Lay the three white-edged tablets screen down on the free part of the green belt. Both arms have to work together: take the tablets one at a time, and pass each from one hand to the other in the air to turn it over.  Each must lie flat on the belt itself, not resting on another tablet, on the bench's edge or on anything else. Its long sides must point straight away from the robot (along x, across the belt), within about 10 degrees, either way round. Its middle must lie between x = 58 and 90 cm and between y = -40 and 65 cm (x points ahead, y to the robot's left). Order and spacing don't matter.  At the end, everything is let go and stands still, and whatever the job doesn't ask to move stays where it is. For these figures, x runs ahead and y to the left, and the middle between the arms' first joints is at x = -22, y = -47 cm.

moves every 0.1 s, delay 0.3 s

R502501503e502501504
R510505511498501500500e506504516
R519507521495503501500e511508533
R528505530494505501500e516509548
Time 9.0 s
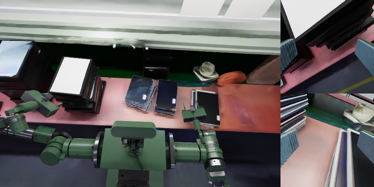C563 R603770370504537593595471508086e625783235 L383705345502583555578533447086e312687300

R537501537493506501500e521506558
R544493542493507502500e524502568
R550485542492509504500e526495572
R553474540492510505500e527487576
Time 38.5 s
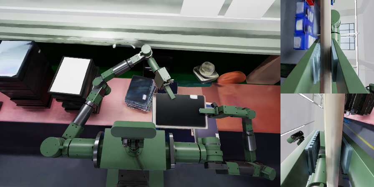C563 R585694323400492503493598518044e675748256 L552692340546519413505402481012e447696367

R500501500500500500507
hold
hold
hold
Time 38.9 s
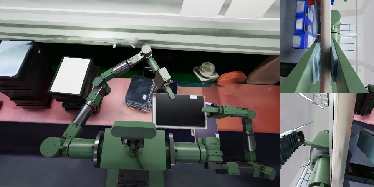C563 R585694323400492503493598518085e675749256 L552691340546519413505402481012e447696367

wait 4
R502500501501501502500e497505497
R507500502504504507500e486517488
R515502503507508514500e473532475
R524506503509513518500e459539460
R533511503509519518500e448538448
R540519501508524517500e440531438
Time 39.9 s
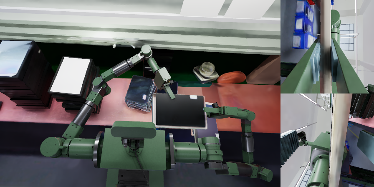C563 R588694324402482508485595526085e667755249 L552691340546519413505402481012e447696367

R543523497506527514500e437519434
R540524493503526510500e440508439
R533522492501522505500e451500451
R520515494500514503500e469497470
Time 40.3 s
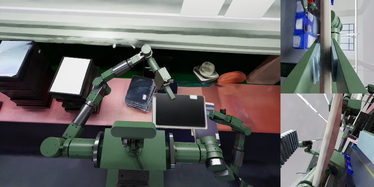C563 R604701324417457535476585547085e646767229 L552691340546519413505402481012e447696367

R507506497500505501500e487498487
hold
hold
hold
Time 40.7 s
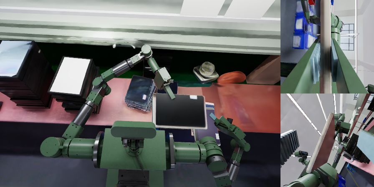C563 R613707321428453551482583553085e630768215 L552691340546519413505402481012e447696367

hold
R504507501498503502500e493498492
R515526501494510505500e476492475
R527551497489519508500e455483456
R534574486483526509500e437468442
R536591469478531508500e425452438
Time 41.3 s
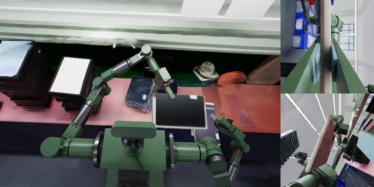C563 R616711321433452557484584551085e622765208 L552691340546519413505402481012e447696367

R532597448475534504500e418440444
R523592430472532501500e420430455
R513576423474528499500e427432470
R505554430478521498500e444443483
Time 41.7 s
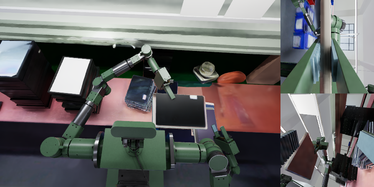C563 R631747308472468591494595531085e595749189 L552691340546519413505402481012e447696367

R501530455486513499500e466465493
R499511481495505500500e486486498
R500502496
hold
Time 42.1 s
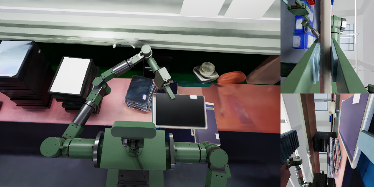C563 R633772281504500600500600500085e572727179 L552691340546519413505402481012e447696367

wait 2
L492504505503499503490e493495503
L472516521512498510490e477483508
L444527543523495519490e458468512
L416529563531491527490e440456512
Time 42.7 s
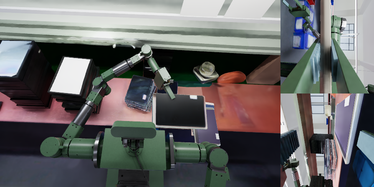C563 R633773280504500600499600500085e569724179 L551692341546521414506402480012e443693368

L392521578534487532490e429448506
L375508583534482534490e424445497
L368493578531478533490e422449488
L376481563526478528490e433457482
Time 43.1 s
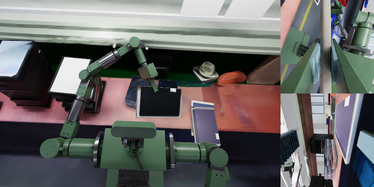C563 R633773280504500600499600500085e569725179 L524703362540563433537423449012e427682372

L399479542520482521490e446469482
L438484522512488512490e467482487
L476493508504495504490e487493495
L496499502
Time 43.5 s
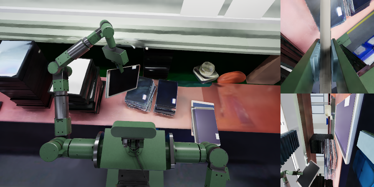C563 R633773280504500600499600500085e569725179 L473699394517596478578474443012e398662369

hold
hold
hold
hold
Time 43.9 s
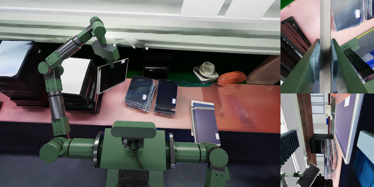C563 R633773280504500600499600500085e569725179 L462697398511598486584483448012e392658366

L501502502501499501490e501499500
L507509507503498503490e506498500
L514519513505497505490e514496501
L519528518507497507490e521494501
L522535523510496509490e527493501
L523541528513496510490e533492500
L522545532514497512490e538492499
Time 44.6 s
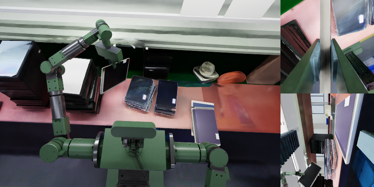C563 R633773280504500600499600500085e569725179 L468704402505600493586492450012e398657366

L518547536516498513490e543493497
L515547538518501513490e544493495
L509544540519503513490e545495493
L504540542520505514490e547497492
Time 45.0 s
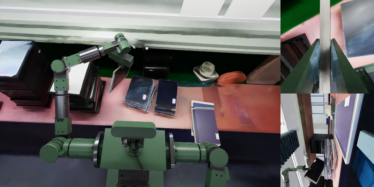C563 R633773280504500600499600500085e569725179 L478724416489598515588517456012e413654365

L500534542519507514490e547499490
L498528541518508513490e546501489
L495521538517510513490e543502488
L494514534514511513490e540503487
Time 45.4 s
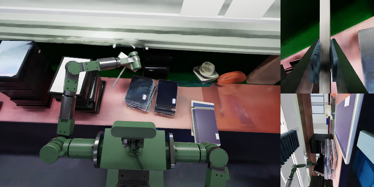C563 R633773280504500600499600500085e569725179 L481740431476588541581541459012e429652362

L491509532512510512490e536505487
L493505527510510511490e531505488
L494502522508509510490e526505489
L495500517506507508490e521504491
